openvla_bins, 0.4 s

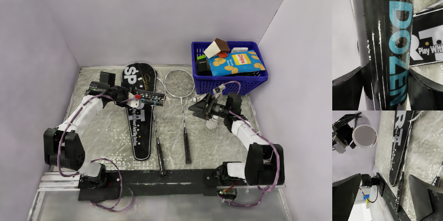R 137 -3 900, -84 -29 46, 37 32 87, 83. L -182 -84 935, 59 -4 80, -17 97 18, 65. Camera 949, 2 -52 -85

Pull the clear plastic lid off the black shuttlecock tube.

103 128 126 210 122 85 255 128 128 128 128 128 128 74
